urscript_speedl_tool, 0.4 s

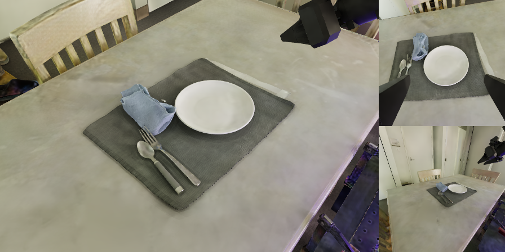R 191 278 507, -57 66 48, 71 12 69, 86. Camera 569, 0 71 70, 100 0 0

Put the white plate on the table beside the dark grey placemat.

speedl(in_tool([-0.047, 0.007, 0.128, -0.01, -0.06, 0.80]), a=5)
rq_move(0)
